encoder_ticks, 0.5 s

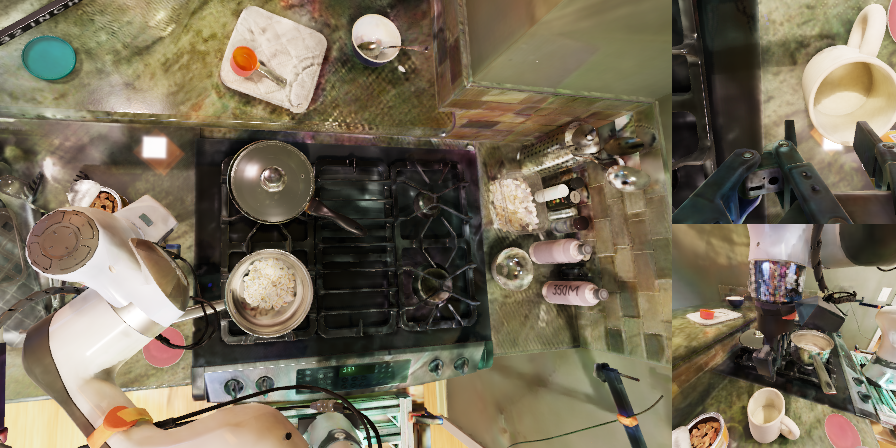R joints 43 14 -2 -101 -1 116 39, 481 409 162, -1 0 -100, -2 100 0, 46. Camera 444 216 929, 13 -23 -96, -1 -97 23
2533,2205,2021,902,2042,3369,2497,46

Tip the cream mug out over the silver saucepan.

2531,2227,2020,865,2043,3431,2497,46
